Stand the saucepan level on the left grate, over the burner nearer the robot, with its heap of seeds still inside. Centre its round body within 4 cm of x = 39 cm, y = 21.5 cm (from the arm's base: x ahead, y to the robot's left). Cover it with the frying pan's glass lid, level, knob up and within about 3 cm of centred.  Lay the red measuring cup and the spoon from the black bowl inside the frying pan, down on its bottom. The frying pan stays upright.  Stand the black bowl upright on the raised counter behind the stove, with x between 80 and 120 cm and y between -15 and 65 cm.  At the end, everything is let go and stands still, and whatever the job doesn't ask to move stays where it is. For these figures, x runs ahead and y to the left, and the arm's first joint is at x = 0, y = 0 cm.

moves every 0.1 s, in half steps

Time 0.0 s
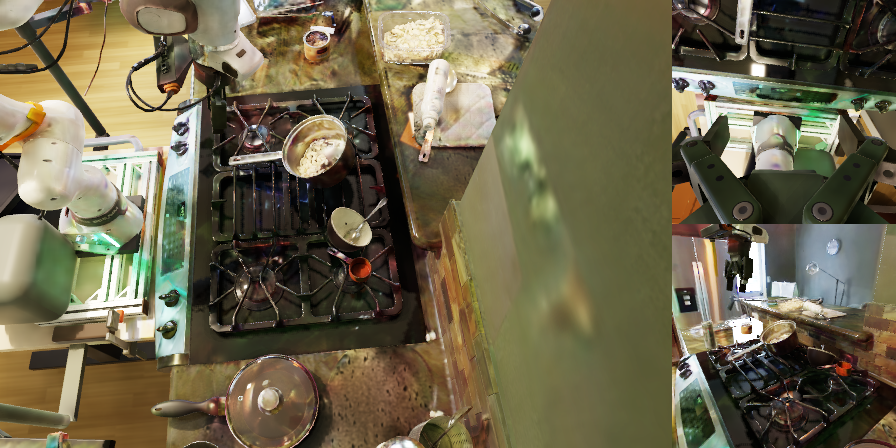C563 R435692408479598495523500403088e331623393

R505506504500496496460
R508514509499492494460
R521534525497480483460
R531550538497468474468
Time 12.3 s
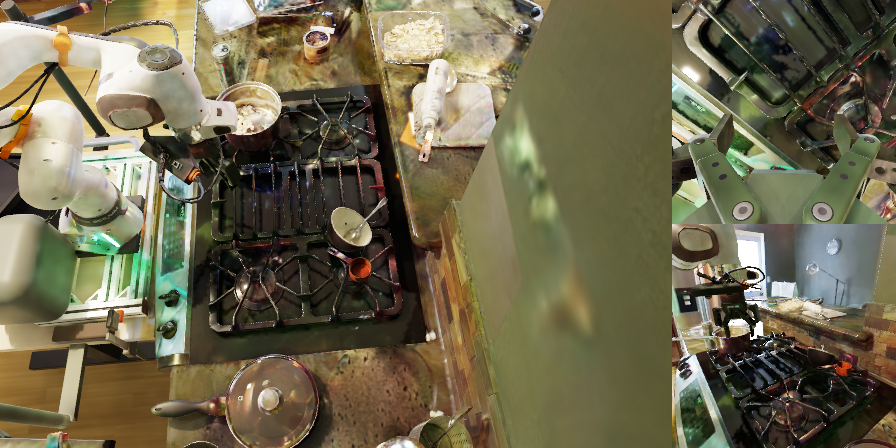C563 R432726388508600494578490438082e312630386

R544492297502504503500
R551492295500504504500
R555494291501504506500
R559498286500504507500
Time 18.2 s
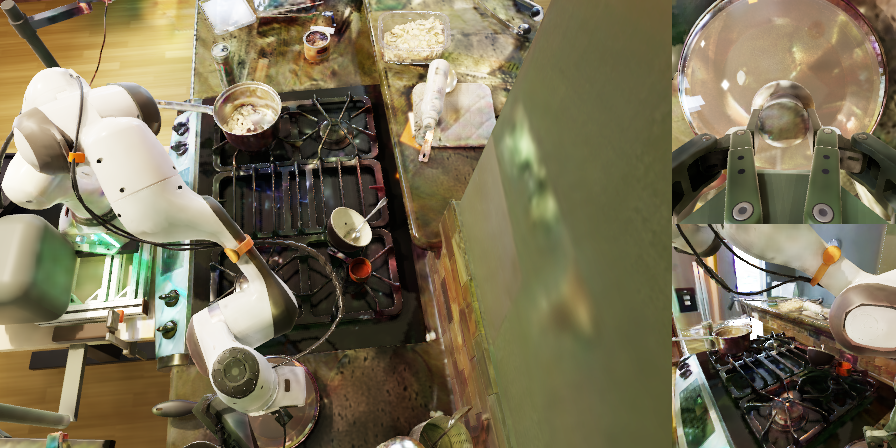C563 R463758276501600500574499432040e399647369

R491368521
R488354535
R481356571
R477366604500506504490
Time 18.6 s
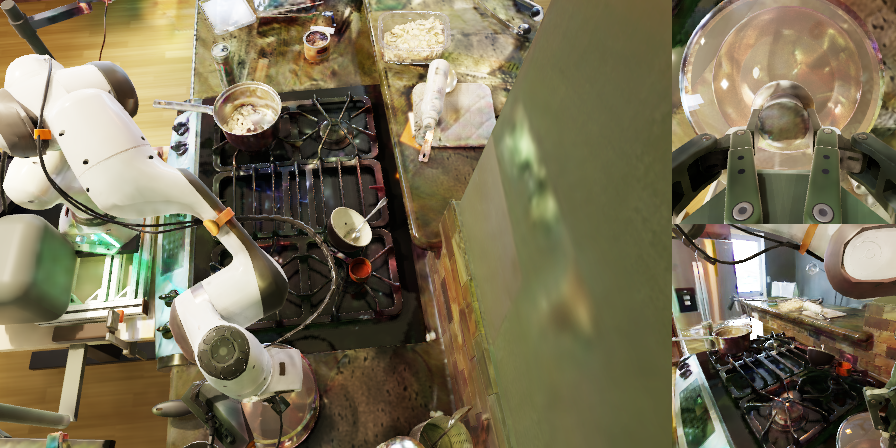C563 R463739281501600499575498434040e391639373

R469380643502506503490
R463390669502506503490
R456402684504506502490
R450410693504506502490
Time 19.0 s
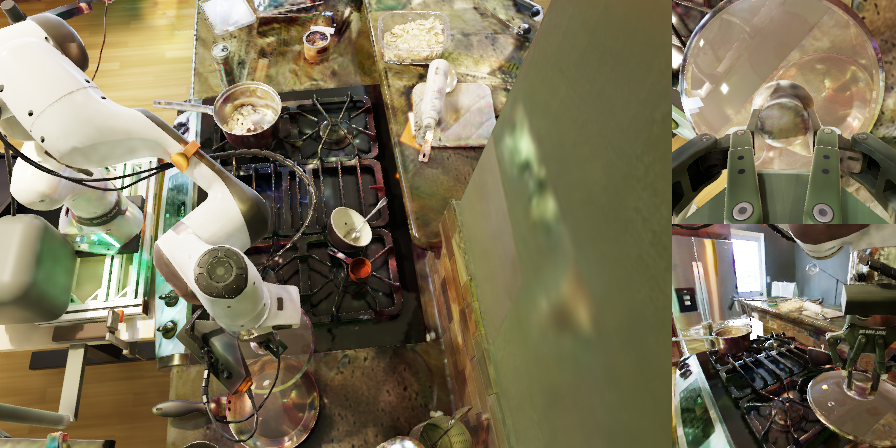C563 R462724304500600499575499434040e373628381

R447424697503506501490
R448436698503506501490
R448454698502508499490
R449466696500508500490
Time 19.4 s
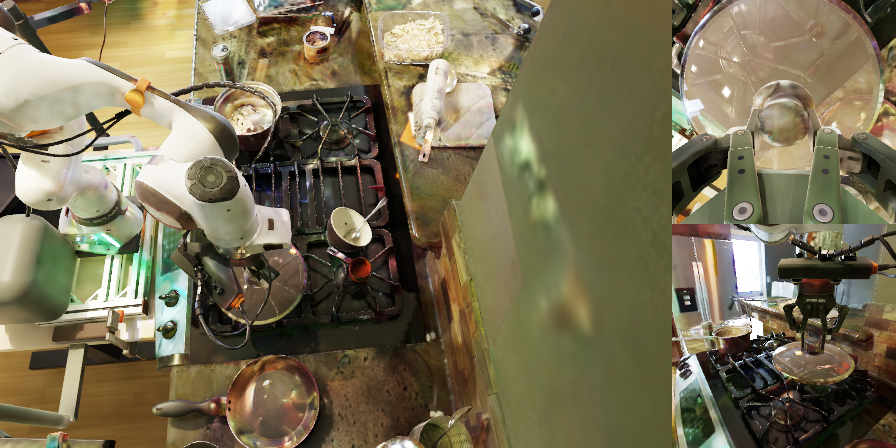C563 R458716335501600501575500434040e351623384

R449478691498508501490
R451486687499508503490
R454490684499508503490
R456492680499510503490
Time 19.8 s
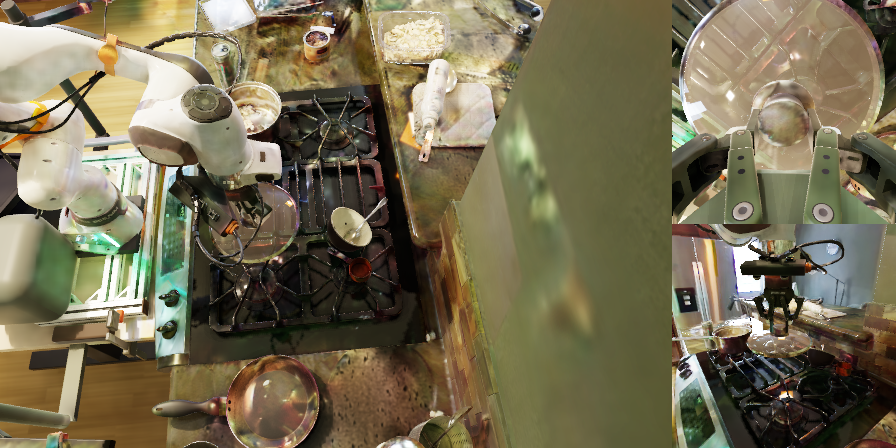C563 R452715367501600501576500435040e336623385

R457490677498510504490
R460490680499510503490
R464488682501510502490
R466488686502510503490
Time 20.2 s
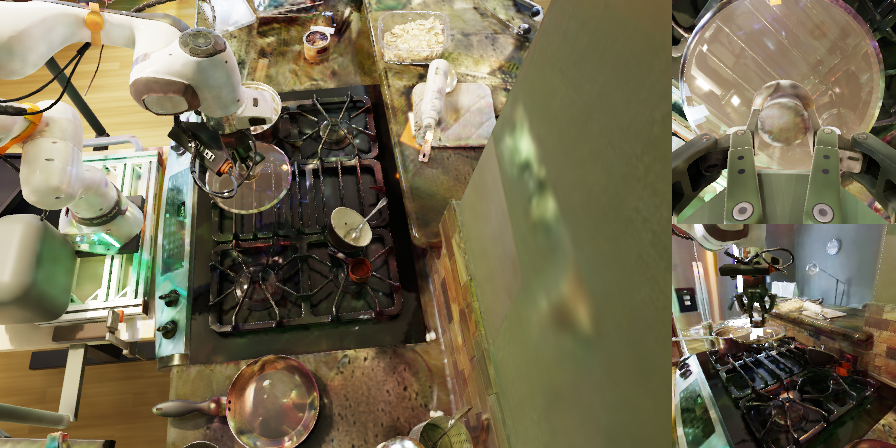C563 R447716396501600499576498435040e329624386

R469488686502510503490
R473488689502510503490
R474488688503510505490
R480488689505510504490
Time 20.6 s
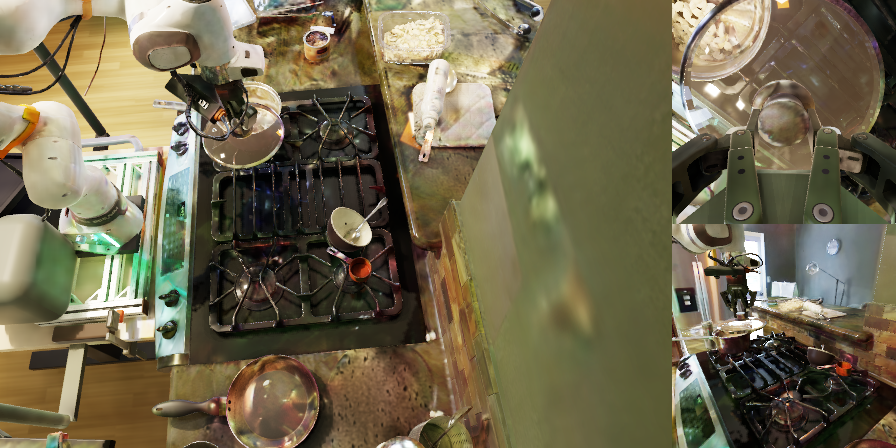C563 R441715424502600499576498435040e328624388

R487492674503510505490
R500494664503510505490
R510508637505510504490
R517520617505510504490
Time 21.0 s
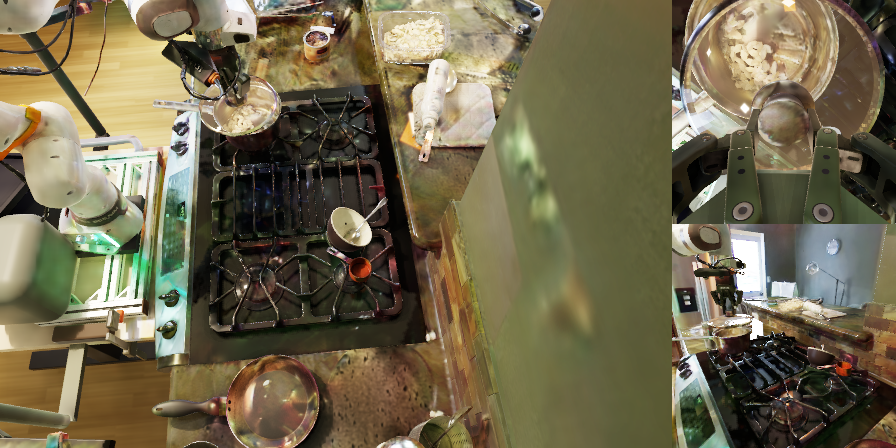C563 R436717447503600498576497435040e332623391

R522540582504510507490
R522552559504510507490
R523548540504510507490
R521542529505510504490
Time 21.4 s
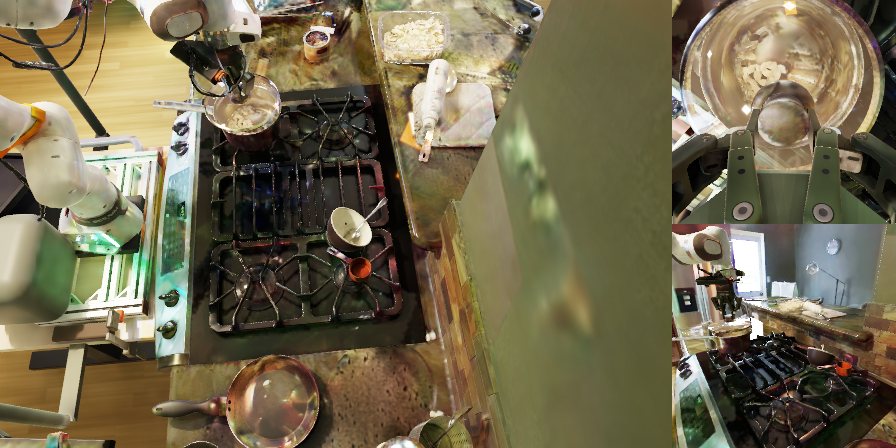C563 R436724453501600498576498435040e338622394

R517532522505510504490
R514526517504508502490
R513514515504508502490
R513504515504508502490
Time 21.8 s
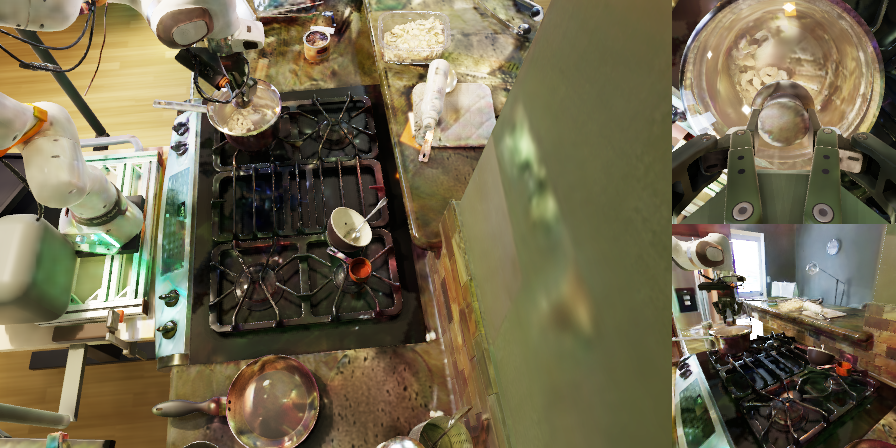C563 R437729454501600498576498435040e341622395

R513498515504508502490
R513498515504508502490
R513498515504508502490
R513498515504508502490
R512498514504508502490
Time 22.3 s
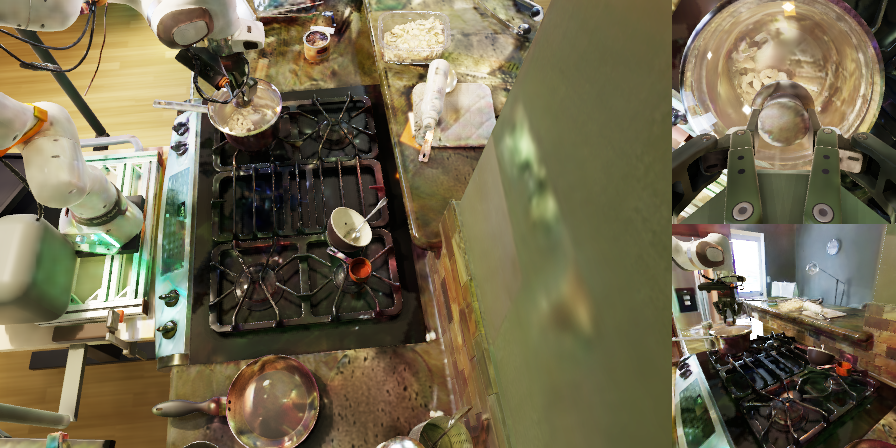C563 R437729454501600499575498434040e341622395

R511498512502506503490
R509498508
R506498506
hold
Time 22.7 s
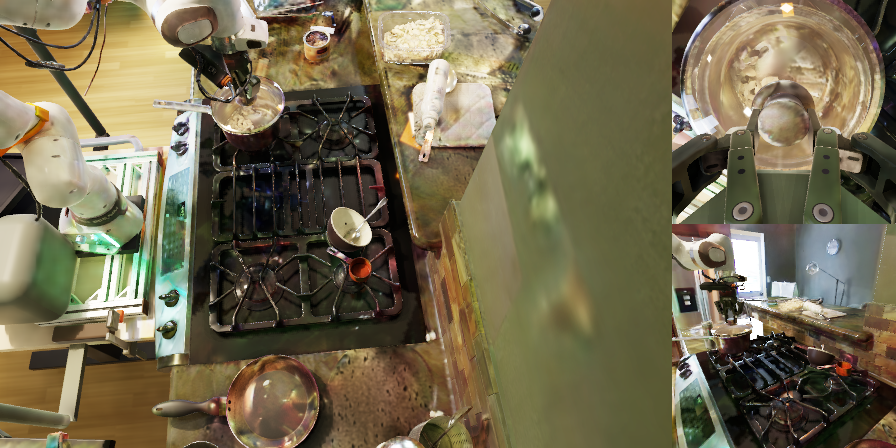C563 R439729456501600500573499432040e343622396

hold
R495498496
R494498494
R494498494
R494498494
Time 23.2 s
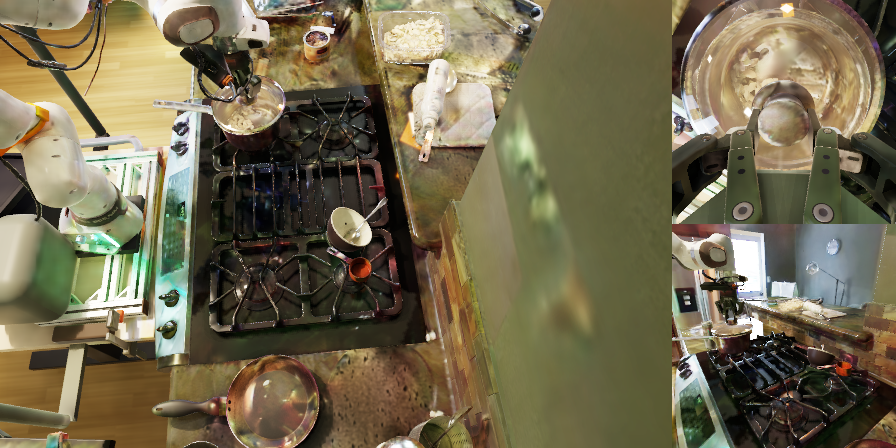C563 R439729457500600500573500431040e344622396

R494498494
R495500496
R495500496
R498500497
R498500497
R498500497
R498500497
R498500497
R498500497
hold
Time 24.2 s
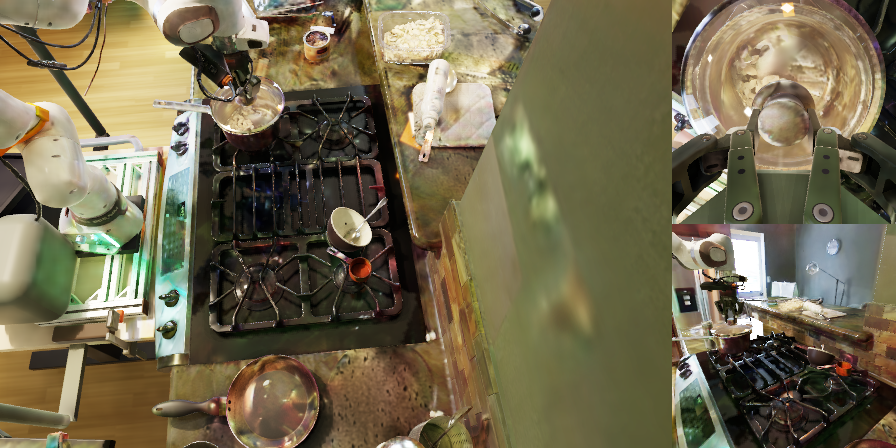C563 R438729456500600500573500431040e344622396

hold
hold
R499500498502500499526
R499500498502500499526
R499500498502500499526
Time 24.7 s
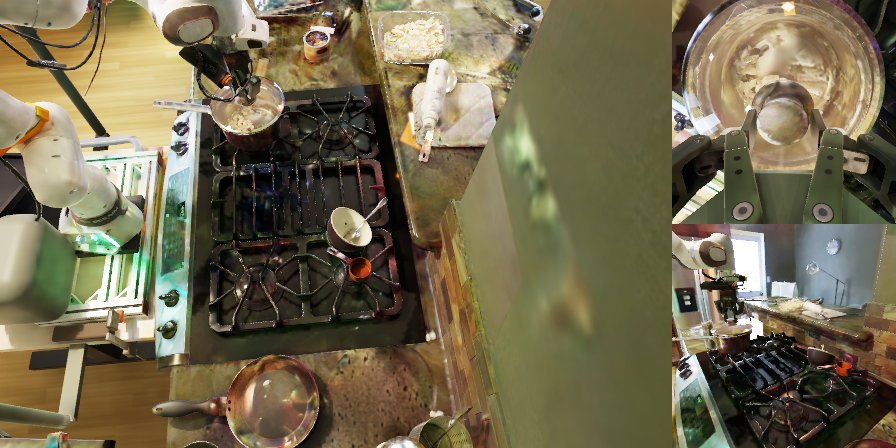C563 R439728456500600500573500431051e344622396

R499502498502498499519
R497506499500498500511
R497508499
R498506501
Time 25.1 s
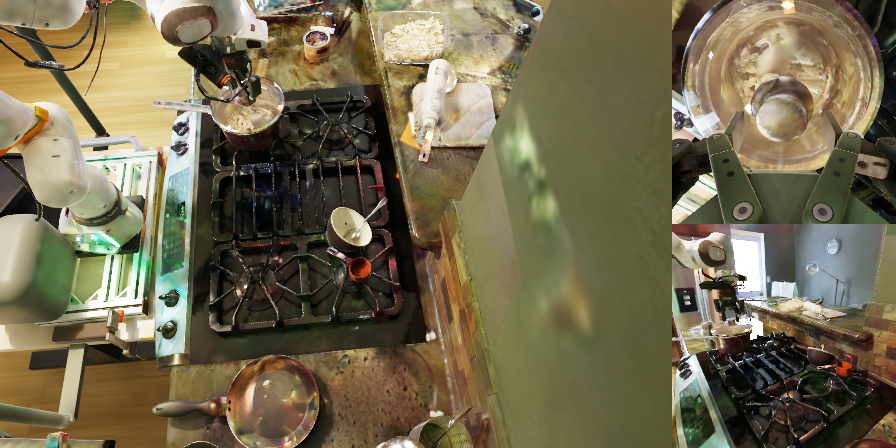C563 R438728456500600500573500432066e343622395

R501504502
R502502503
R505502504
R505502504
R505502504
R505502504
R505488504
R505474504
R505444501
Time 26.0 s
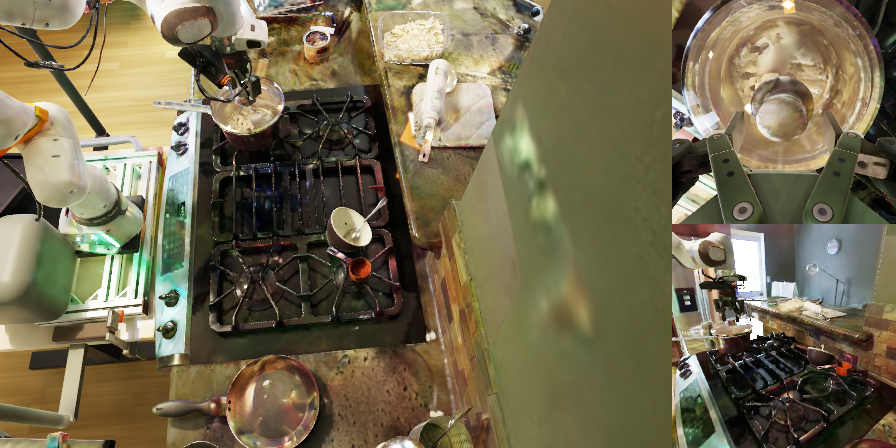C563 R438728456500600500573500432066e342622395

R506416499
R519420480502502499472
R533434460503502498472
R560472428506504494475
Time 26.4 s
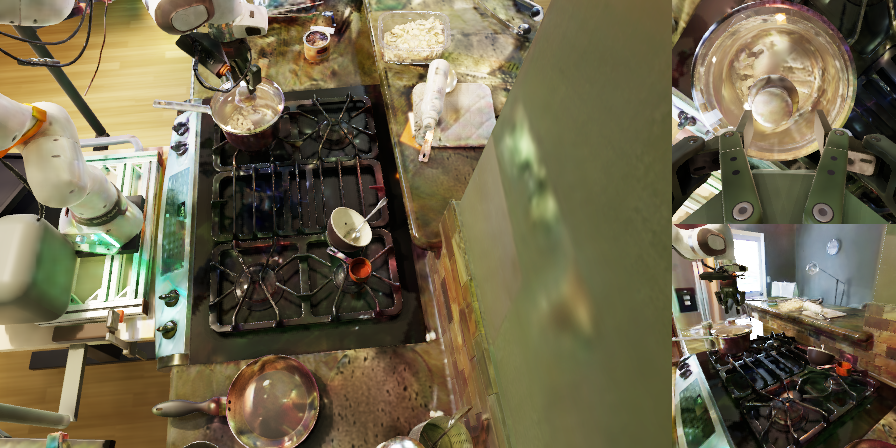C563 R442718454503600502573499432049e340622393

R585502403507504492485
R606522384506504487494
R620536376507504484500
R625544373506504483500
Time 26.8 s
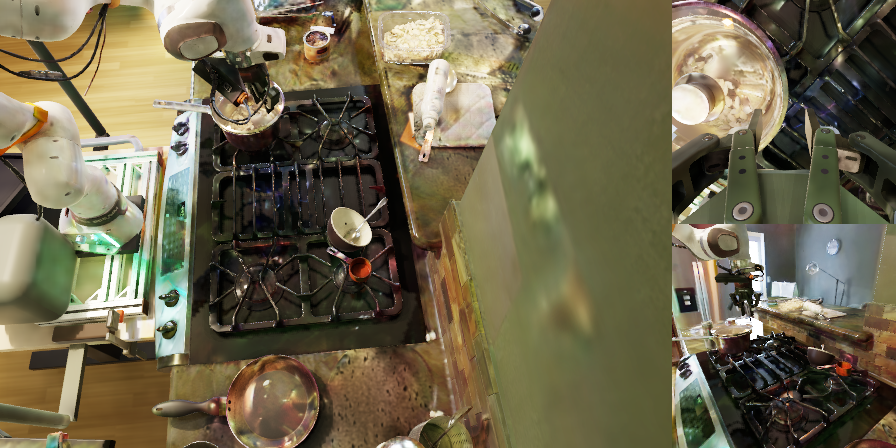C563 R457719438509599507571499430038e343622392

R628548373506502483500
R629548375508502482500
R628546378509502483500
R632544380509504483500
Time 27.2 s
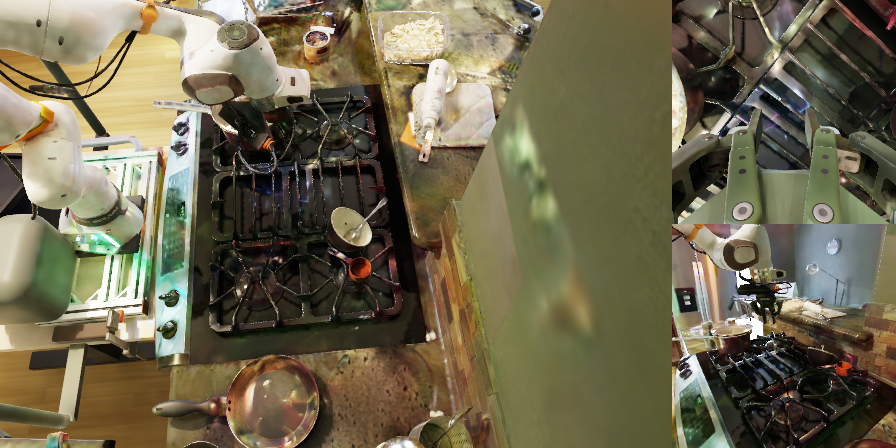C563 R474726418519597512570495428038e351622392

R636542380509504483500
R642540381509502483500
R645542379509502483500
R646544381506502483500
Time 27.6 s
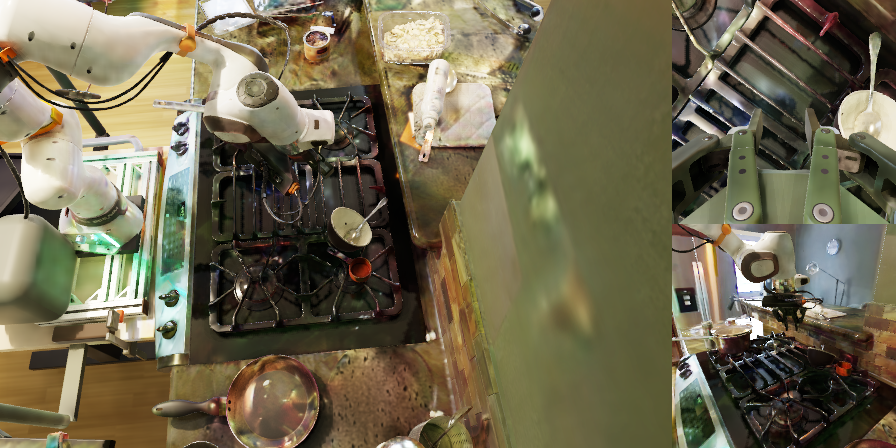C563 R491731400528594518567494426038e364624393

R646546381506502483500
R635556406505502485500
R625568425503500489500
R604578461500500493500
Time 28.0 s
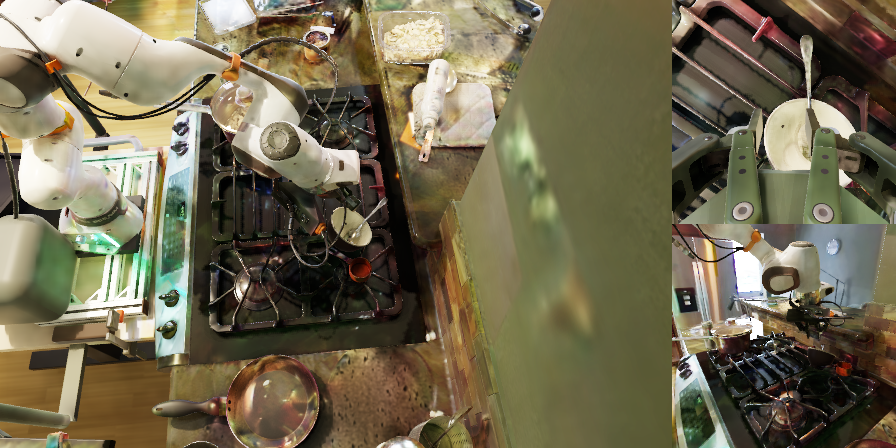C563 R507738385535591521565492425038e380629394

R590586488
R568572507
R554556513
R538532510
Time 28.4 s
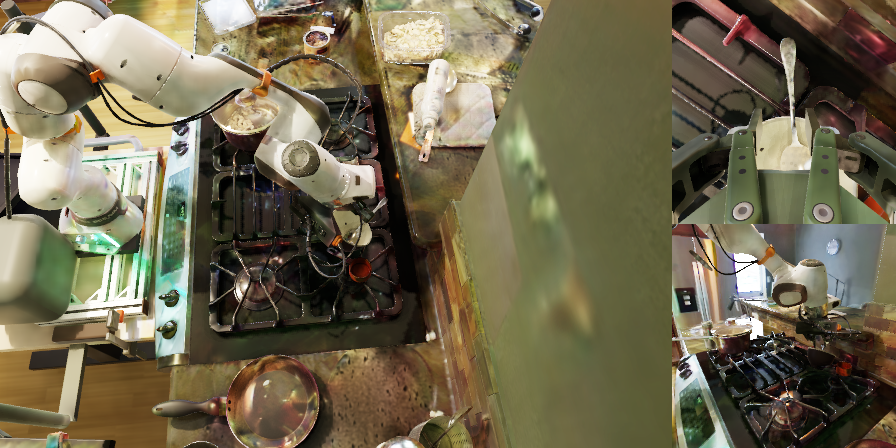C563 R514749385535591520565491425038e391634395

R528512505
R522502501
R519498501
R517500502
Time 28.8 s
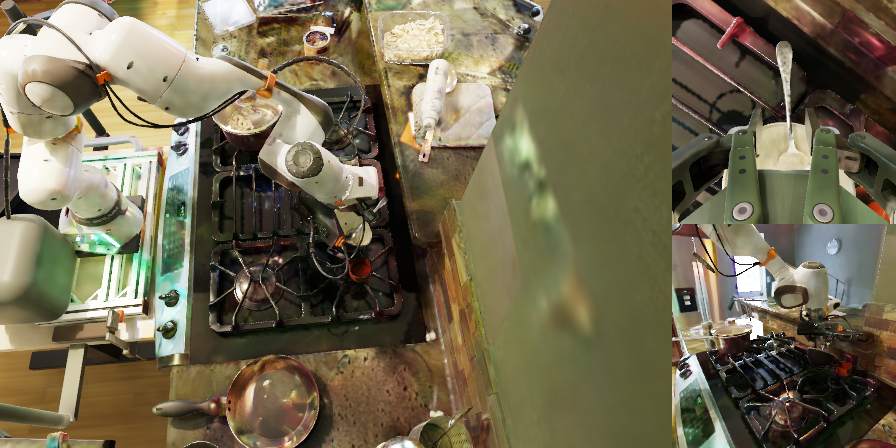C563 R515750385536591520565491425038e392636395

R515500503
R513502502
R508504502
R505504501
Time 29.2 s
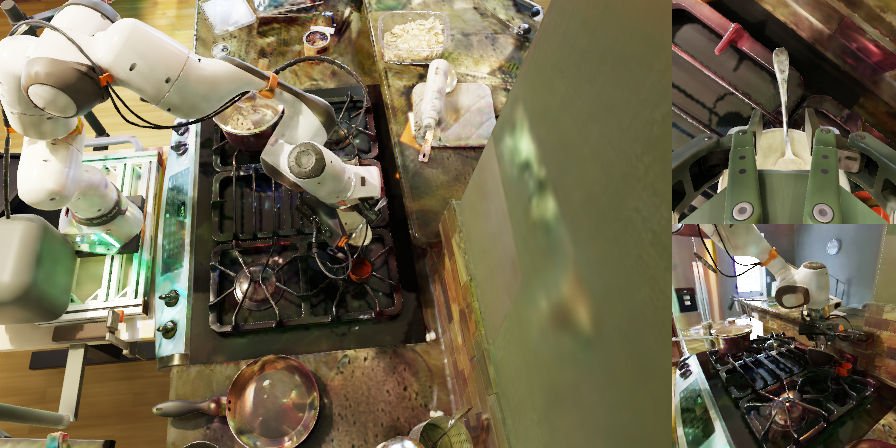C563 R517750385536591521566491425038e393636395

hold
hold
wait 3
R503508501
R507518505
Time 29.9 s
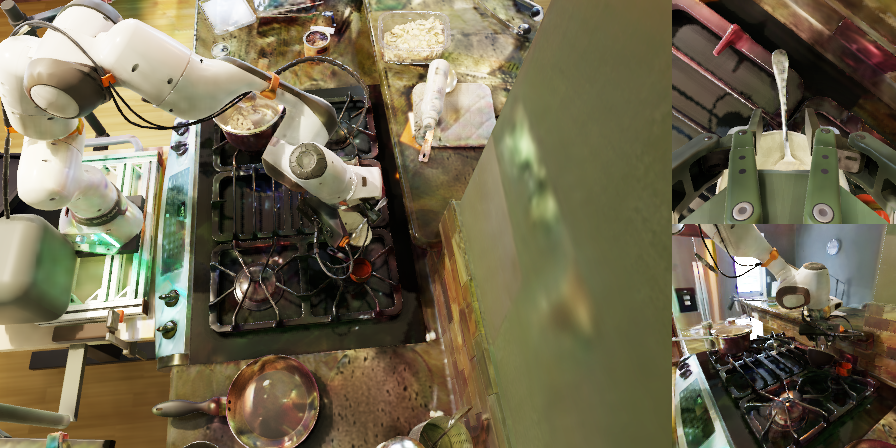C563 R518751385536591521566491425038e394637395

R516536507
R522548510
R524548509
R523542508
